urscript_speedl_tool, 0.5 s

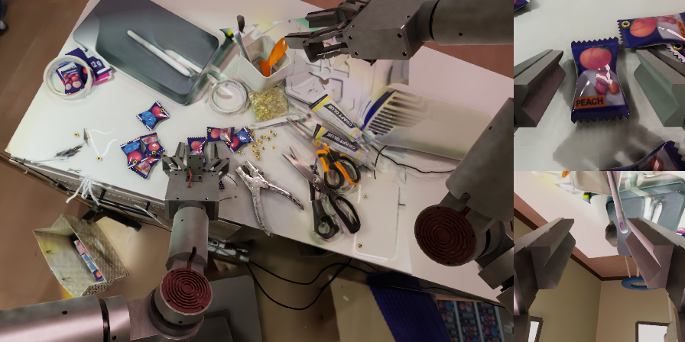R 141 405 345, -44 75 49, -65 11 -75, 39. L -23 626 212, -1 68 73, 100 0 0, 52. Camera 640, 15 95 26, 99 -16 0

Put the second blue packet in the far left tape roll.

speedl(in_tool([0.000, 0.000, 0.000, 0.00, 0.00, 0.00]), a=5) # right
rq_move(131) # right
speedl(in_tool([-0.003, 0.001, -0.012, -0.01, -0.01, 0.00]), a=5) # left
rq_move(120) # left
